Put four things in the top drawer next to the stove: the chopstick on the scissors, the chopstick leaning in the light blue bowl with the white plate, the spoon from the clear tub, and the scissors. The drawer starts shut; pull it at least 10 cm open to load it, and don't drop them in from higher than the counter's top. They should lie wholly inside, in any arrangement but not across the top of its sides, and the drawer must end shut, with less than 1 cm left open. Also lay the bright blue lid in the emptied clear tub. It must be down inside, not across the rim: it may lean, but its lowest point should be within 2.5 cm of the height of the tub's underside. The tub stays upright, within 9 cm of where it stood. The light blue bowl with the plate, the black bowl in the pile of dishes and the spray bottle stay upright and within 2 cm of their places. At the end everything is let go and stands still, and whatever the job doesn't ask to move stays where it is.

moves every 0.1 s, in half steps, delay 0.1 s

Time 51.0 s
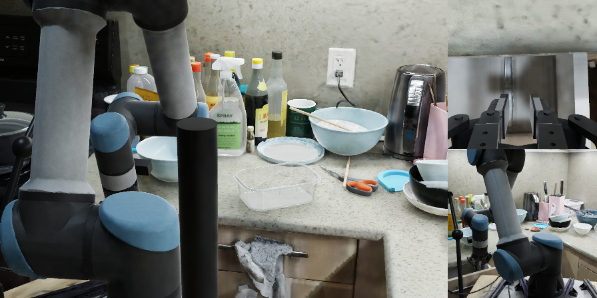C522 R448671547506597524597500477019

R640354479
R661360490
R679370502500504500500
R689378511
R697388520
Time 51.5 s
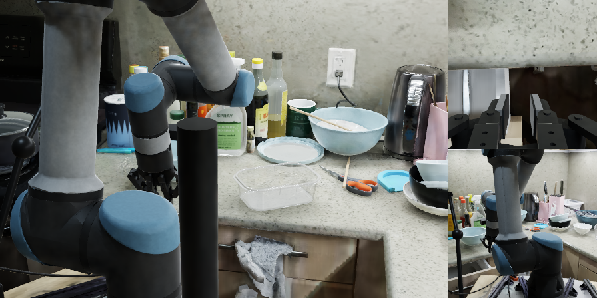C522 R469650545507597524597499476019

R704394528503502500500
R710406532
R714414537504502499500
R718430539
R721444542503504500500
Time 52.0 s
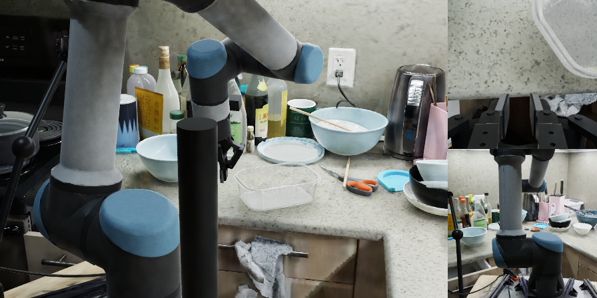C522 R503634550507597525597500475019

R724462545
R726478548
R725500549503504500500
R725518549
R711536548
